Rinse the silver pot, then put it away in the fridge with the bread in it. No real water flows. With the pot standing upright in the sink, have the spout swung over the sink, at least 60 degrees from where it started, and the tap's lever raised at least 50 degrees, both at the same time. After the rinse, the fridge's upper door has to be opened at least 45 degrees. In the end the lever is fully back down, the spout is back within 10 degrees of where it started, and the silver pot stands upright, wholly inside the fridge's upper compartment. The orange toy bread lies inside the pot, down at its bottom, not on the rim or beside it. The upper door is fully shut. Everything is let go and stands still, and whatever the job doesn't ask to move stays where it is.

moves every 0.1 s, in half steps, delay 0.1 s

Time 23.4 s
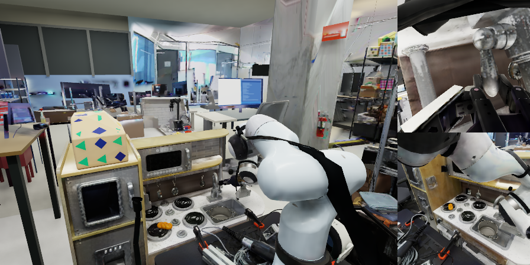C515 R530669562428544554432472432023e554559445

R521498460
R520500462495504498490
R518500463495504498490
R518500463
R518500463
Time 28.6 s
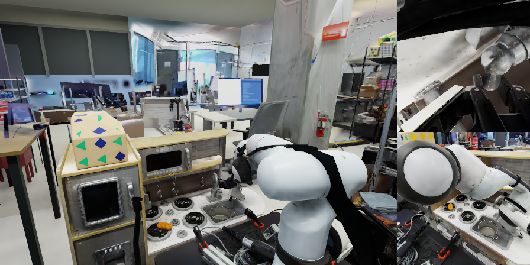C515 R526679570429548551430441459028e558581441

hold
R495496502
R496496502
R497494503
R497494503
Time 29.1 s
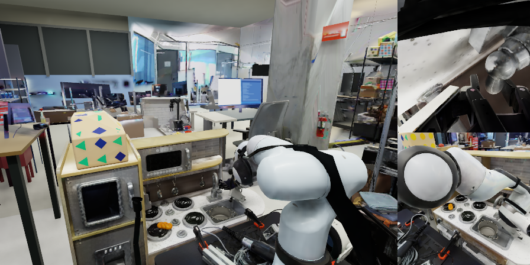C515 R526679570429548551430441459030e558582441

R496496502
hold
R497502497
R497502497500500500510
R499502498500500500510
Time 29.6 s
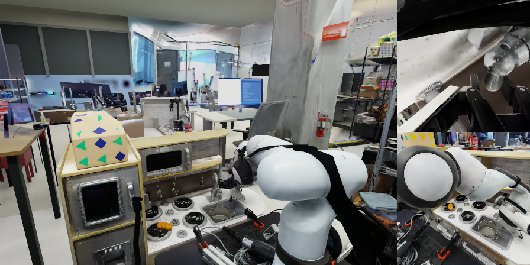C515 R526679570429548551430441459031e558582441

R499500498500500500508
hold
hold
hold
hold
hold
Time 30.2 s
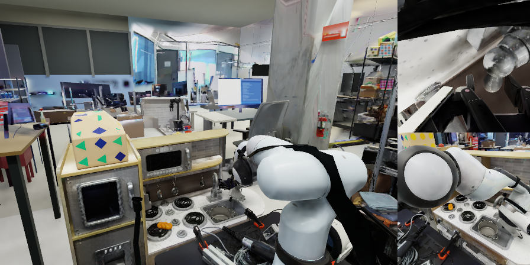C515 R526679570429548551430441459040e558581441

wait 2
R511490491
R521482484
R533472476
R537460470
R545450460
R552444450
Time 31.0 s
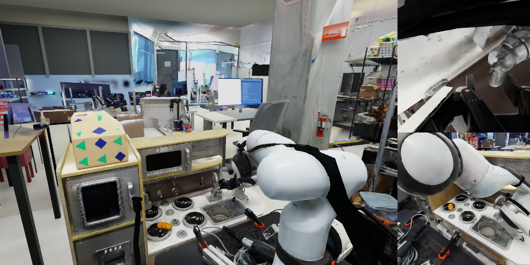C515 R532677568430549552430442460040e557573443

R549442443504492500506
R544440438508484499506
R530448440514474496505
R518456442515466493500
R505466443517458490500
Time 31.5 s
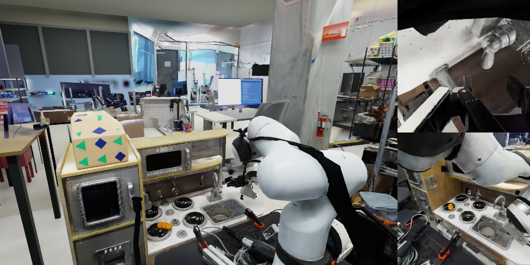C515 R540670561428548549431445453046e558560445

R498474446519452489500
R493478450521450488500
R494480452523448487500
R494482457523446487500
R493484461525444487500
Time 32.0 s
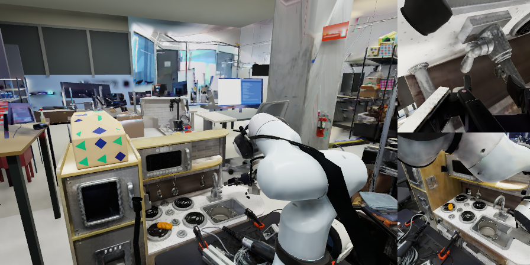C515 R541666552420550533445458428046e559557445

R492484464525444487500
R493488466525444487500
R495494465525444487500
R495500465524442485500
R497504464524442485500
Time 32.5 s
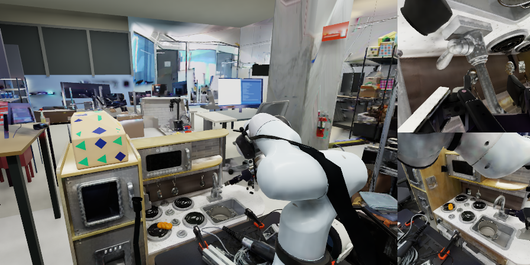C515 R540662547417553517464472411046e561556445

R496506462524442485500
R496506462524442485500
R495506460524442485500
R495508460523442483500
R493508461523442483500
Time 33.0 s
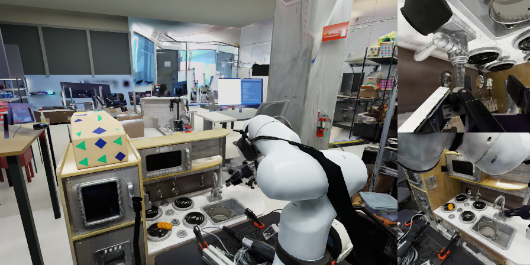C515 R540659541419559500492488401046e561557445

R495510469516456486500
R490512474511464491500
R491514475507472492500
R488516474507474492500
R488516474507476492500
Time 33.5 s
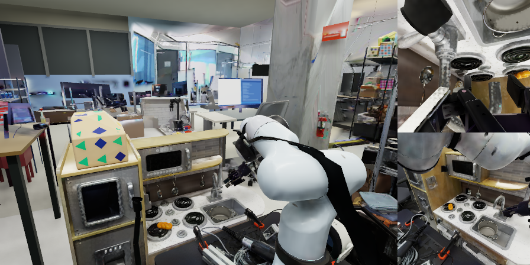C515 R538658538424564490511497401046e559557445

R487514475506476493500
R488512474504478494500
R495510478502482495500
R500510480503486497500
R503508483501488497500
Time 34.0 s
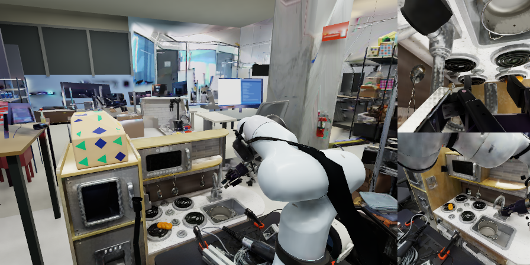C515 R535659537426566486518500402046e557557445

R504508485501490497500
R503510483501490497500
R503510483499490498500
R501508487499492498500
R499506492
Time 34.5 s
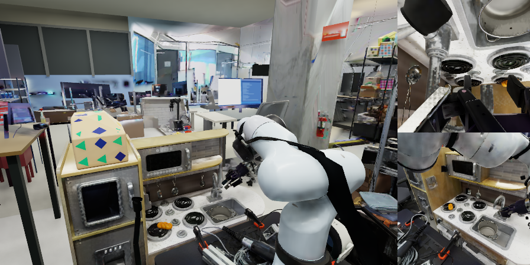C515 R536659535427567484521500402046e557557445

R497504497
R496502500
R496502502
hold
hold
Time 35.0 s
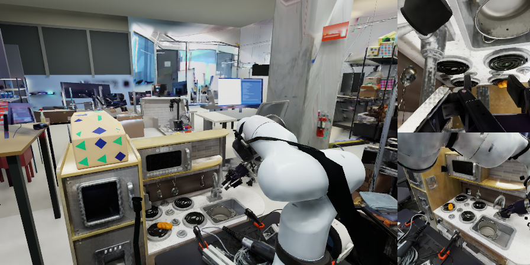C515 R535660534428567483523499403046e557557445

hold
R502500504
R502500504
R502500504
R502500504
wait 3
R483498497
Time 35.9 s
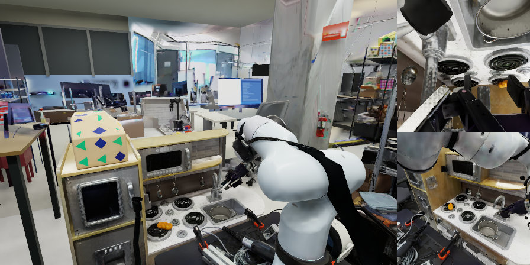C515 R536660534428567483523500403046e557558445

R469498494
R464498494500502500500
R462498493
R466496493
R471496493
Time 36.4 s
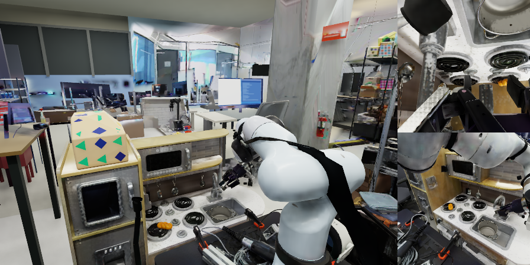C515 R531661534427566482524500403046e555558445

R480494494499506498500
R480490496500508500500
R480488496500508500500
R479488496500508500500
R476488495500508500500
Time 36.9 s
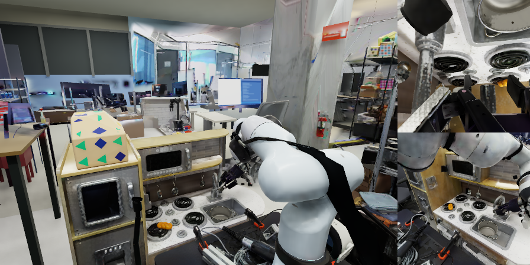C515 R528661533428567481525500403046e553557444

R479488496500508500500
R483488497500508500500
R488488499500508500500
R493486499500508500481
R494488501500508500481
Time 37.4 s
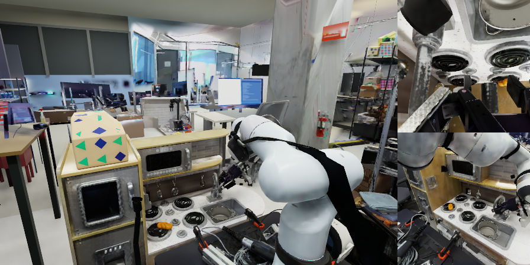C515 R526661532428567481526500403043e551556444

R494488501500508500483
R495490498500508500492
R498496495498508501500
R502500495498506501500
R506504495
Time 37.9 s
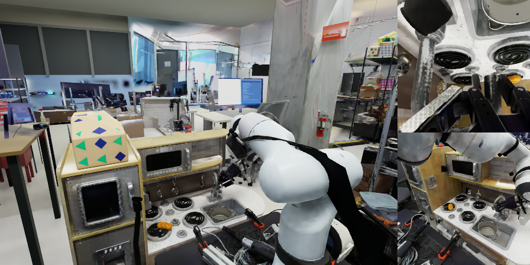C515 R524659533428567483523500403026e550554444

R507506497
R506506499
R504504500
R503502501
R502502504502498499474
